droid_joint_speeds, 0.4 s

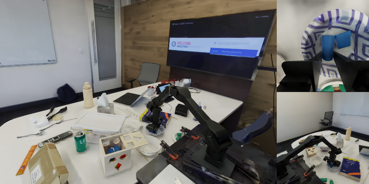R joints -17 156 106 -43 0 -32, 434 -134 23, -4 1 -100, 25 -97 -2, 25. Camera -87 566 659, 67 -65 -35, -68 -73 4

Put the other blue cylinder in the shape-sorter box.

[0.06, -0.32, -0.07, -0.25, -0.01, 0.11, 0.77]
